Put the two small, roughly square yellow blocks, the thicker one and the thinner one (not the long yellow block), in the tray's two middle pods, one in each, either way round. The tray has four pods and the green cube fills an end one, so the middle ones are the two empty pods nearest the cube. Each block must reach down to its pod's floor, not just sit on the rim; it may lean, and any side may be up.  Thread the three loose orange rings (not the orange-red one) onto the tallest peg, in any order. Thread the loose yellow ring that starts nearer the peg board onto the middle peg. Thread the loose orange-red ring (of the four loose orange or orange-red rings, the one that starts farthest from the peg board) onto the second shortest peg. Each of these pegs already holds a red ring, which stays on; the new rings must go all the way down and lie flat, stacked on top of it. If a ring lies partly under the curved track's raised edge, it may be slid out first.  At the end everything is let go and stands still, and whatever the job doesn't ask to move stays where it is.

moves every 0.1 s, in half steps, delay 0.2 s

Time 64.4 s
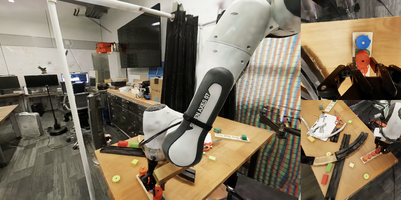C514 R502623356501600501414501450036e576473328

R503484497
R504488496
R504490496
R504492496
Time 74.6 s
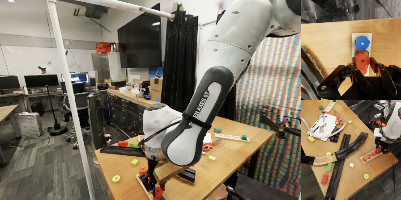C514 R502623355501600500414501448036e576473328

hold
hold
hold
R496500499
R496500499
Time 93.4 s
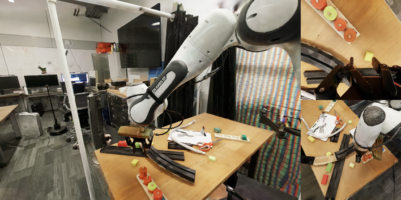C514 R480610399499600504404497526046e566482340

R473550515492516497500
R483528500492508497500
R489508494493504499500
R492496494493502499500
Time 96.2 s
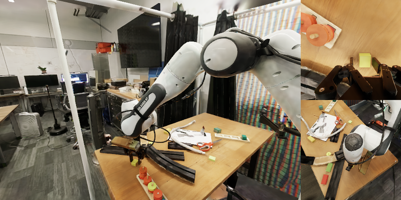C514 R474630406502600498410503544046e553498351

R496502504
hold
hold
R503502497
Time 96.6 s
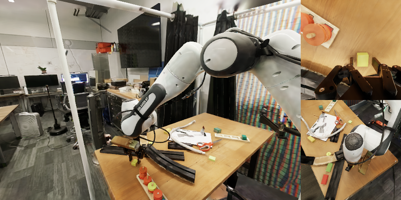C514 R473630407501600499410501544046e553498351

R504500496
R504500496
R504498499
R504498499
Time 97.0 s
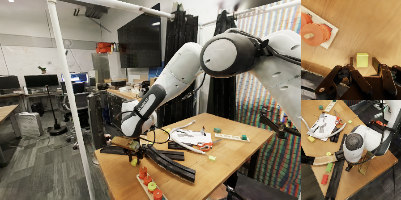C514 R473631407500600500410500543046e552498351

R503496500
R503496500
R503496500
R503496500500500500460
R503496500500500500460
R501496499500500500460
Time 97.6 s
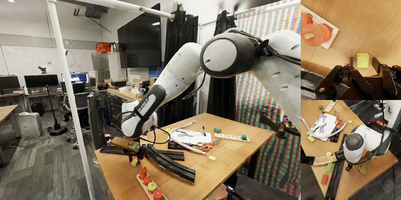C514 R473631407500600500410500543045e552498351

R501496499500500500465
R501496499500500500473
R501498499500500500473
R501498499500500500473
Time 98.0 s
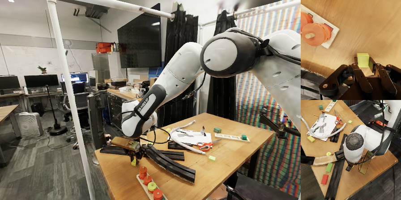C514 R473631407500600500410500543027e552498350

hold
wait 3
R499470501
R499440501
R511400503
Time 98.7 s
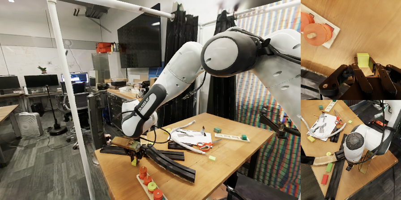C514 R474630407500600500410500543027e553497350

R528372503
R578388513496492496490
R619416523496484496490
R660456533496474496490
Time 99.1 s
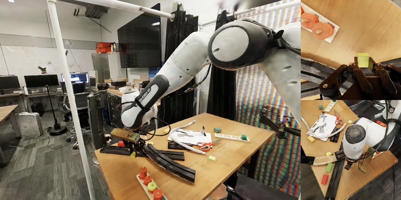C514 R474617409499600502410498543027e557492348

R681484537494466497490
R687496540496458499490
R682498541497454500490
R675498540497448503490
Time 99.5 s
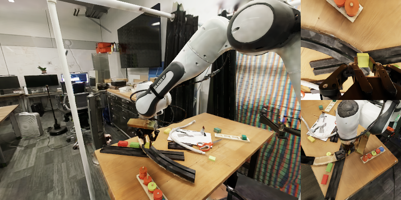C514 R495610416501600501406501533027e569483345

R670494540497444503490
R668492541497442503490
R665492544499440504490
R664492546497436506490
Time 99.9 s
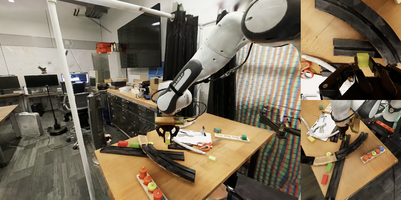C514 R524610424502600501400502509027e580478345

R663494547497434506490
R661494548497434506490
R660494553500432506490
R658494554500432506490
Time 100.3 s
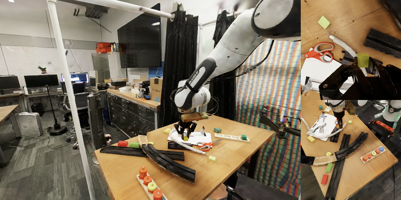C514 R551610432503600500403502477027e589475344

R658494557500432506490
R660494558500434506490
R658494563500436506490
R658494568500438506490
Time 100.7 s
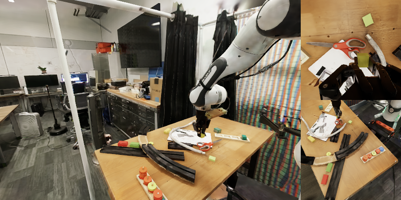C514 R578610439502600499415502447027e596474345

R657496575500440506490
R657502578499444504490
R660508578496448504490
R660510581496452504490
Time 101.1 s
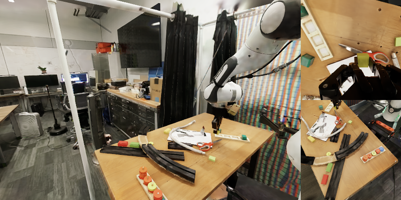C514 R605608445502600502435502424027e602475347

R661510582496456504490
R647528580496464504490
R631544575494470506490
R588576562494480506490
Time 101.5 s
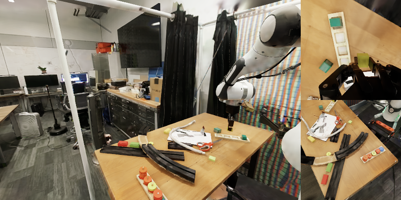C514 R631608453502600502454503412027e609479354

R551600551496486507490
R518594541496490507490
R503578540500494506490
R498548538501496504490
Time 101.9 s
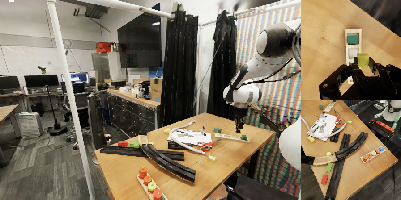C514 R646617457502600499461500408027e615485362

R498524538504496504490
R500510534504496504490
R499506533504496504490
R499506530504496504490
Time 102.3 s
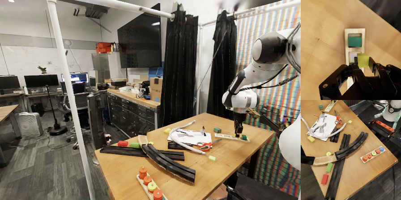C514 R646624458502600498462499407027e616490367

R500508528503496506490
R500508525
R503508517
R501508507
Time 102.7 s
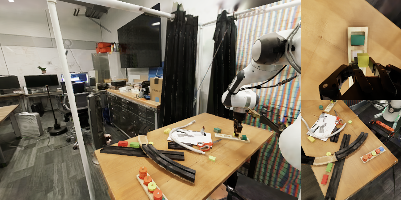C514 R646624461501600499463500407027e616490368

hold
hold
R497496497
R499494496
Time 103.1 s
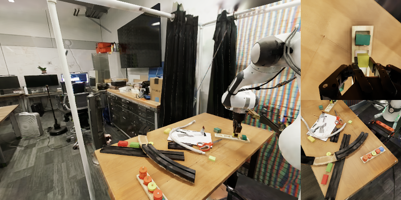C514 R646625463500600500464500407027e617492369

R497494494
R499496493
R499496493
R499496496
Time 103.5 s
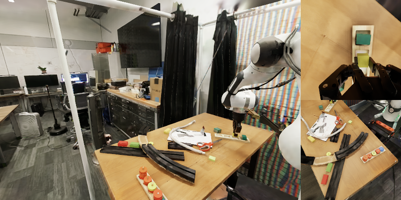C514 R646625463500600500464500407027e617492369

R499494496
R500494497
R500494497
R500496497
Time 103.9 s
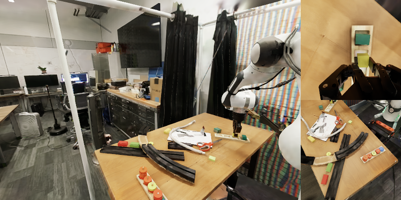C514 R646625462499600499464499407027e617492369

hold
hold
hold
hold
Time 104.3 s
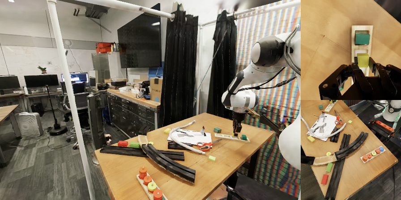C514 R646625462499600500464499407027e617492369

R501502499
R506502500
R506506500
R504508501
R503512503
R501514501
R501518501
R501520501
R501522504
R501524504
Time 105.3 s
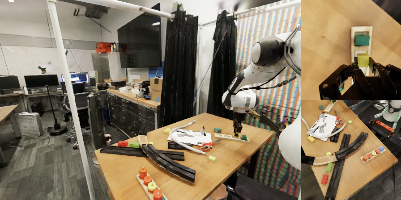C514 R647625462499600499464499407027e617492369

R503524506
R501524507
R503522508
R501518510
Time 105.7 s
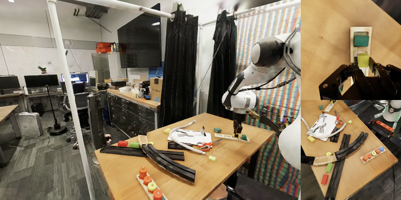C514 R646626461499600499464498407027e617493369

R503516511
R503514511
R503514511
R503514511
R503514511
R504512513
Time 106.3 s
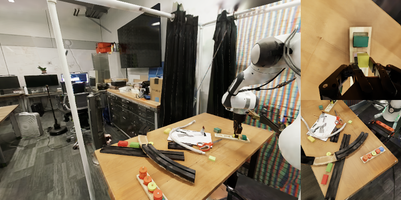C514 R646627461499600498464498407027e617493370

R503506511
R501502510
R501498507
R501498504
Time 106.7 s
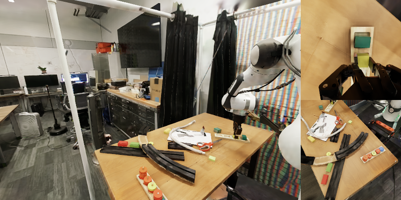C514 R647629462500600499464499407027e617494371

hold
hold
hold
hold
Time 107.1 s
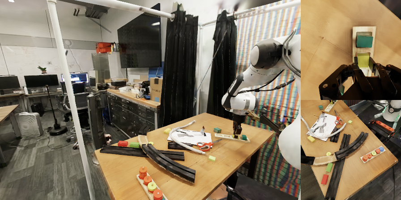C514 R647628463500600500464500407027e617494371

R499500499500500500514
R499498499500502500513
R499470499500502500513
R499444499500500500506
R487408487500502500500
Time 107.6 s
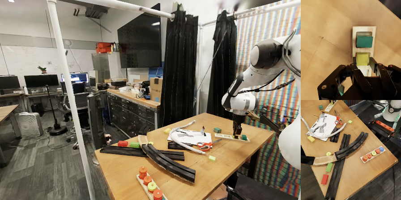C514 R647628463500600500464500407037e617494371

R475380472497504500500
R438392438497528500500
R404416406494552500500
R373452372494584500500
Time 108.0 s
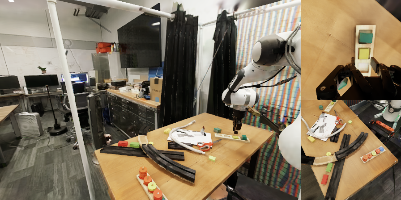C514 R646619465499600502463502407040e616490367

R359474355493604499500
R365484355496618499500
R408486385499590496500
R420486391499592496500
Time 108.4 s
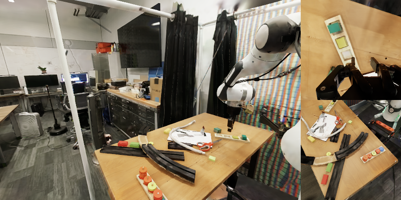C514 R628612454498600500430499429040e609481357

R454486416500568494500
R441488412500580494500
R454488428501564496500
R437490416501578496500
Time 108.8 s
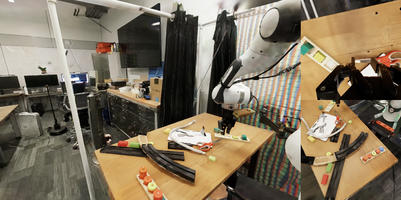C514 R615612442498600499407498464040e604475348

R451488428501562496500
R432490415501576496500
R446488426501562496500
R431490414501574496500
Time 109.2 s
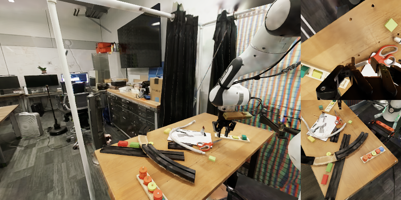C514 R606612435499600499400499498040e602473342

R445490425501560496500
R427496412501566499500
R410502401501572499500
R418524406503558497500
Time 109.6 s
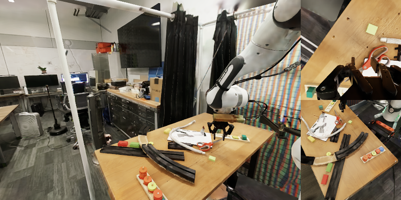C514 R596611426499600499405500530040e601471337

R432544418503540497500
R466548441501522496500
R490544459500514497500
R501530476500508497500
